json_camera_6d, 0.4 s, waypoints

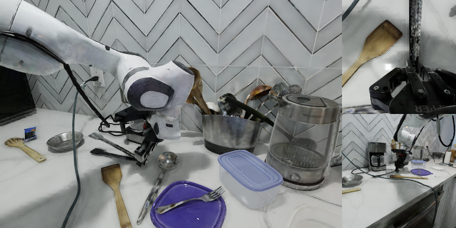R -98 156 650, -38 80 46, 40 -31 86, 18. Camera 399, -2 -93 -36
{"arm": {"position": [-0.098, 0.156, 0.650], "rotation": [-0.832, -0.516, 0.203, 0.401, -0.307, 0.863], "gripper": 0.018}}

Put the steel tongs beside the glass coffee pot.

{"arm": {"position": [-0.102, 0.154, 0.661], "rotation": [-0.832, -0.526, 0.176, 0.399, -0.346, 0.849], "gripper": 0.000}}
